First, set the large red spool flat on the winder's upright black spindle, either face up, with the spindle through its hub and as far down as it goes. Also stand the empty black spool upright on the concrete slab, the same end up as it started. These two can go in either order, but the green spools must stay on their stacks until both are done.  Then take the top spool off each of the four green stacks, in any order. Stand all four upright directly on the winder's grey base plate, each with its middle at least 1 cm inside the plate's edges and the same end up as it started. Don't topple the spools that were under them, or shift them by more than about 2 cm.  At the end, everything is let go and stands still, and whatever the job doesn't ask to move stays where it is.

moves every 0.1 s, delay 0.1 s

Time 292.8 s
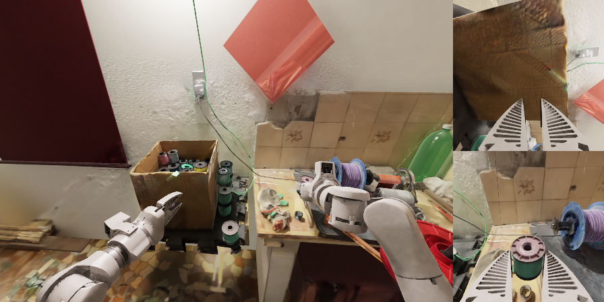C527 R583612399517549585598500480063e578606258 L461608376529517594512402514031e418589210 E500527

R536500494500511500500e482502500
R536500494500510500500e481502501
R531502494500509501500
R532501495500510500500
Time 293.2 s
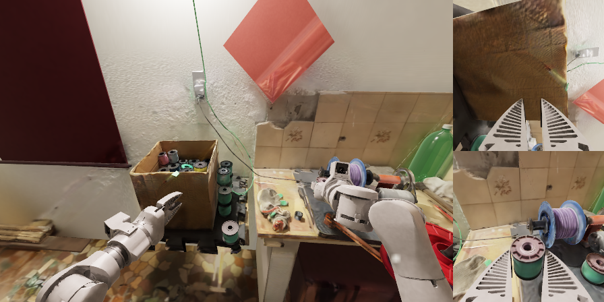C527 R598612396530549582594500466063e573606258 L461608376529517594512402514031e418589210 E500527

R536500495500511500500
R536498496501511500500e482499508
R535503496501510500500e482500505
R527512497501508501500
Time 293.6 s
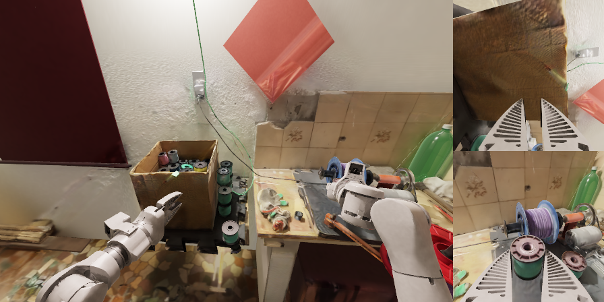C527 R613613394543549576588499452063e569606259 L461608376529517594512402514031e418589210 E500527

R522520498501507501500
R517527498500505501500e491501491
R509519498e489501494
R501518499
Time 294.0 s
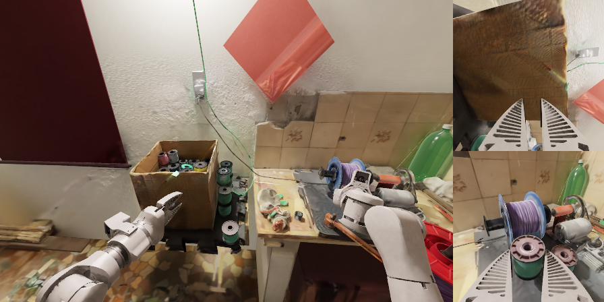C527 R622620393548549573583500445063e566606258 L461608376529517594512402514031e418589210 E500527

R501518500
R501518500
R501513500e492500495
R500508500e491500497
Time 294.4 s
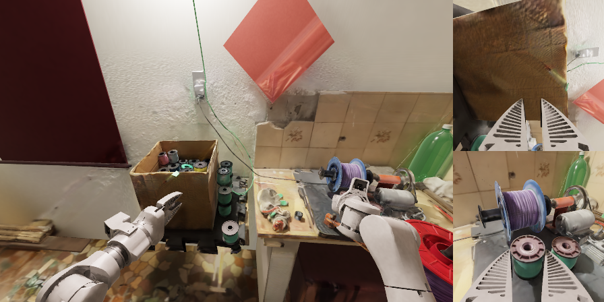C527 R622627393548549572583500445063e565607255 L461608376529517594512402514031e418589210 E500527

R498508501
R501507501
R500506500
R499505500
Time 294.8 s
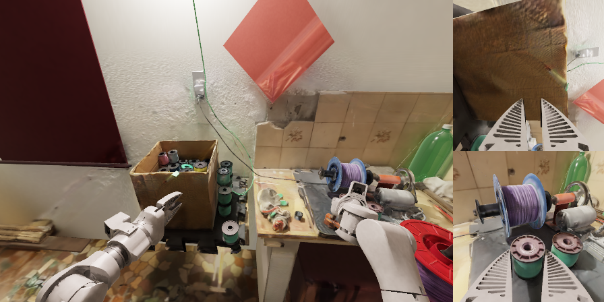C527 R622631392548550572583500444063e564607254 L461608376529517594512402514031e418589210 E500527

R500504501
R500504501
R500504501
R500502501
